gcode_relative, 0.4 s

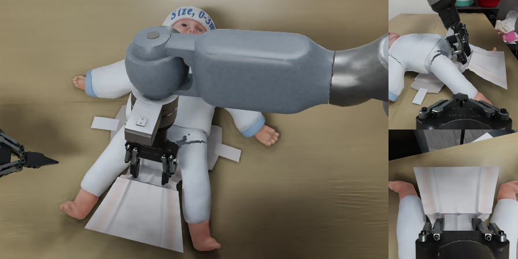R 307 121 60, -39 12 -91, 28 96 0, 49. L 340 296 103, 0 -84 -55, -100 0 -1, 0. Camera 101 44 948, 33 -1 -94, -4 -100 0

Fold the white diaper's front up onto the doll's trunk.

T1 G91 G1 X12.3 Y-4.2 Z6.4 A2.2 B7.3 C0.0 S4.9
T2 G91 G1 X-8.7 Y-14.9 Z-1.4 A-1.1 B-0.1 C0.0 S0.0
